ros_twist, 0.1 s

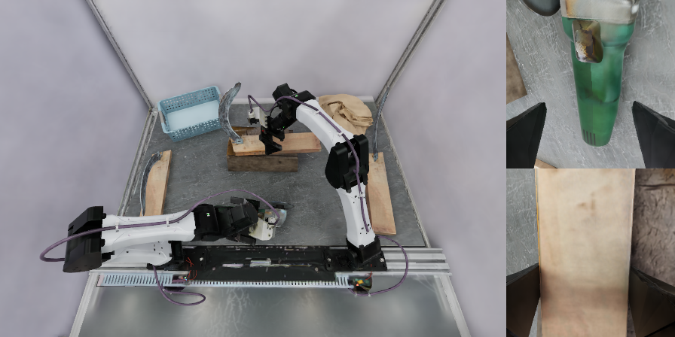R 416 -13 120, -5 64 -77, 100 0 -7, 80. L 135 76 89, 41 -40 -82, -87 11 -48, 86. Camera -113 13 855, 49 3 -87, 1 -100 -3

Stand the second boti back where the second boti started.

right_twist: {linear: {x: -0.011, y: 0.003, z: -0.013}, angular: {x: 0.00, y: 0.00, z: 0.00}}
right_gripper: {position: 0.040}
left_twist: {linear: {x: 0.000, y: 0.000, z: 0.000}, angular: {x: 0.00, y: 0.00, z: 0.00}}
left_gripper: {position: 0.086}
